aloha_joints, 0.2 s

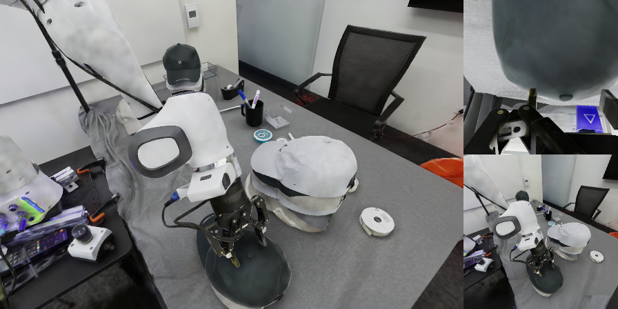R joints -9 38 -42 -121 -15 173 62, 402 -540 136, -3 -54 -84, 100 1 -4, 70. Camera 265 -715 617, 40 63 -67, 81 -58 -6
[-0.163, 0.663, -0.732, -2.110, -0.257, 3.020, 1.076, 0.79]

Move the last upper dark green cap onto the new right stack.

[-0.163, 0.663, -0.732, -2.109, -0.255, 3.020, 1.071, 0.33]
